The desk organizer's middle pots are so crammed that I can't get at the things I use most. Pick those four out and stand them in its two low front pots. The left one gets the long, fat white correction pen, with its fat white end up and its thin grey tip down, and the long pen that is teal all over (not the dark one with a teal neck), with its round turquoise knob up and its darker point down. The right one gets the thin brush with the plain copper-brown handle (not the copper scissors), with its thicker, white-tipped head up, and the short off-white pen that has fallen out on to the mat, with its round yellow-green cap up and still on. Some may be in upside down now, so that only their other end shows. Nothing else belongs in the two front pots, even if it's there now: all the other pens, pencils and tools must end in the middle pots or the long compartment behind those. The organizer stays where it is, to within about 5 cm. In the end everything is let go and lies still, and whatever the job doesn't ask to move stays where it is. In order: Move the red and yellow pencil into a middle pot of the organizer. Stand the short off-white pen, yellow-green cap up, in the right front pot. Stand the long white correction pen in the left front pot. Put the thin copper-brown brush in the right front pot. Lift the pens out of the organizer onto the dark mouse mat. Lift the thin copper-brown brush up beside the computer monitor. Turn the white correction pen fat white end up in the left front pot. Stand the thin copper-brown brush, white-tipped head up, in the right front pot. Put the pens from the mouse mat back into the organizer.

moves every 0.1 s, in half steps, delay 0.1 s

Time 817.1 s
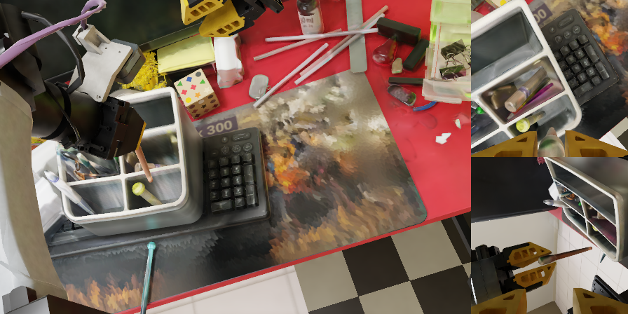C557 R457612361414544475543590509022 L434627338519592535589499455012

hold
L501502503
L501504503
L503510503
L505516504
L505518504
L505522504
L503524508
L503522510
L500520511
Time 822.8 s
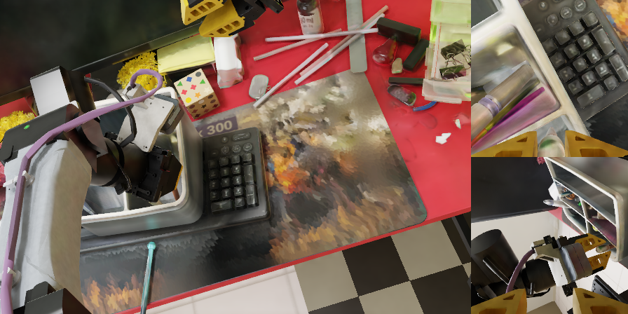C557 R457612361414544475543590509022 L437653336519592534589499454014

L500500500500500500516
hold
hold
hold
hold
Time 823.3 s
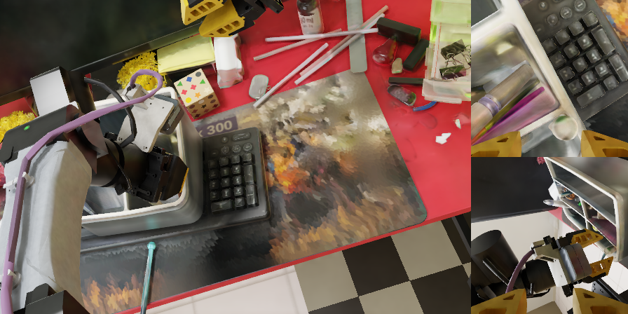C557 R457612361414544475543590509022 L437653336519592534589499454030

hold
L502494501
L501490503
L501472503
L501452503
L492430493503500499500
L486420482
L470434456502496494500
L455442438505494491500
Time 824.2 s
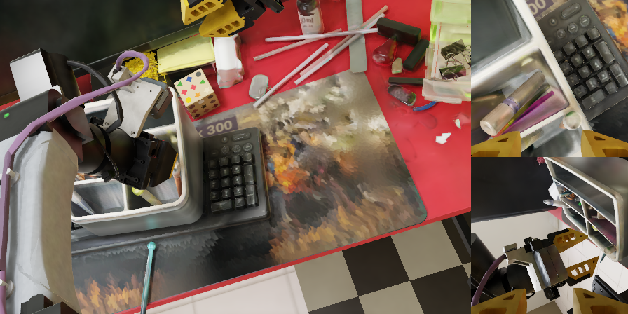C557 R457613361414544475543590509022 L433643337517590539590502456030

L467460440504498491500
L472478438508500490507
L472492438511502489507
L464502433515500489500
L475522426514502486500
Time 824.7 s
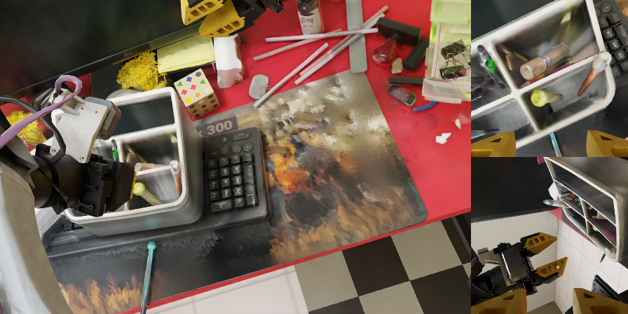C557 R457613361414544475543590509022 L421638326513587548594504467037

L485534428516504485500
L492534433516504485500
L498540439520504486500
L506546445522506487500
L512544453522506487500
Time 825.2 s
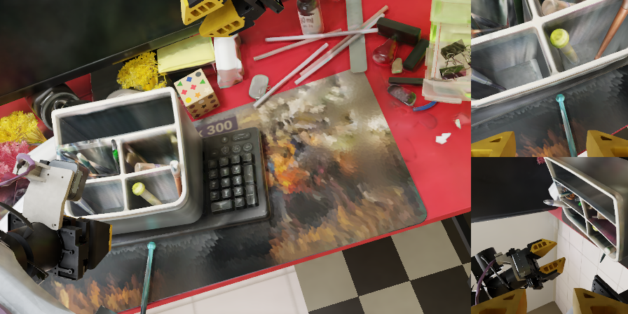C557 R457613361414544475543590509022 L413648312514582556597501474037

L514548463523506490500
L516552470524504492500
L516546480520504493500
L511548487521504495500
L505548493520504497500
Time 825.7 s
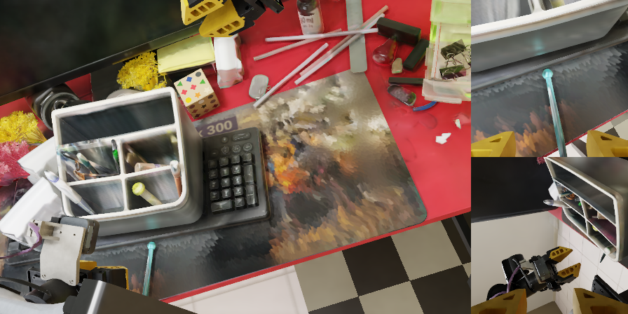C557 R457613361414544475543590509022 L414659304516576562597499476037

L505542493517502496500
L505538498514504497500
L504530501513504501500
L508534501511502498500
L508524501510500495500
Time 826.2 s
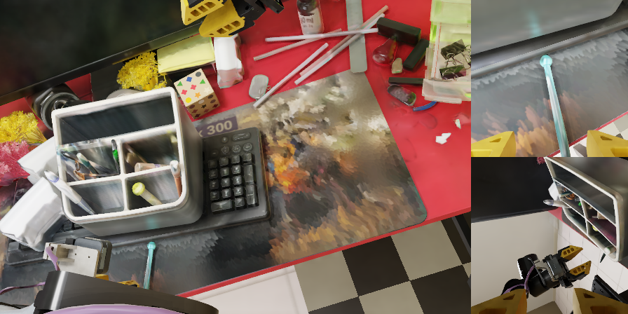C557 R457613361414544475543590509022 L415669302517574565597499475037

L506518502508500495491
L506514502508500495491
L510516502508500495495
L512516502507500492500
L512512502507500492500
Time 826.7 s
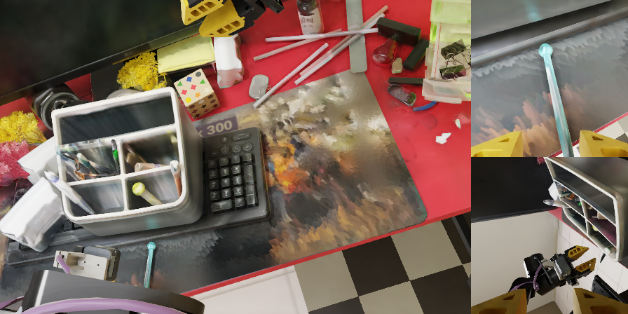C557 R457613361414544475543590509022 L415673301516574566597501475028

L509512504507500492500
L512512502507500492500
L512508502508500490500
L512504502508500490500
L512500502508500490500
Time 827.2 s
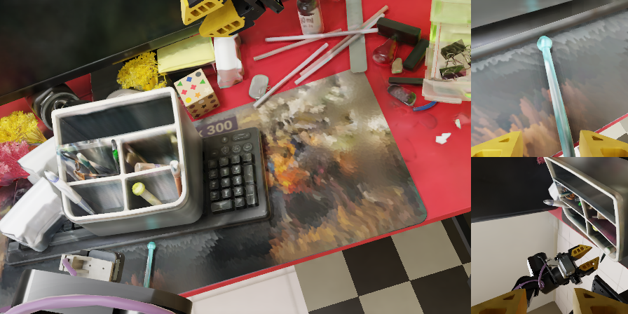C557 R457613361414544475543590509022 L414675301516574566597501475028

L514498503508500490500
L516496504508500490500
L516496504508500490500
L516496504506500490500
L514496503504500491500
